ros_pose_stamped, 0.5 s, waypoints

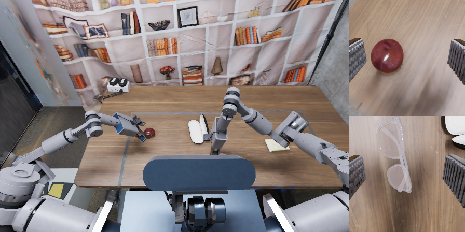R 391 -144 120, 21 2 -98, 97 -9 21, 70. L 507 167 106, 38 -54 -75, -89 -45 -12, 74. Camera -147 36 917, 68 -1 -73, -1 -100 0
right_pose: {position: {x: 0.3913, y: -0.1441, z: 0.1195}, orientation: {x: 0.733, y: 0.672, z: 0.085, w: 0.063}}
right_gripper: {position: 0.0705}
left_pose: {position: {x: 0.5069, y: 0.1674, z: 0.1060}, orientation: {x: 0.786, y: -0.508, z: 0.327, w: 0.133}}
left_gripper: {position: 0.0737}

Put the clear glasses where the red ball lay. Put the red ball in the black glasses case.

right_pose: {position: {x: 0.3731, y: -0.1468, z: 0.0780}, orientation: {x: 0.681, y: 0.723, z: 0.085, w: 0.075}}
right_gripper: {position: 0.0610}
left_pose: {position: {x: 0.5199, y: 0.2057, z: 0.0978}, orientation: {x: 0.822, y: -0.443, z: 0.316, w: 0.167}}
left_gripper: {position: 0.0804}
